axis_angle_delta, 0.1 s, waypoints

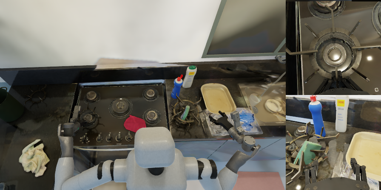R 368 -420 186, 87 40 -28, 42 -91 -1, 72. L 409 503 37, 61 -3 -79, -6 -100 0, 4. Camera -156 37 1229, 55 2 -83, -1 -100 -2

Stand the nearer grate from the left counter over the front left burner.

left position: -0.2 -0.5 -0.3; rotation: 0.53 -0.76 -0.39 0.4; gripper: 0.0
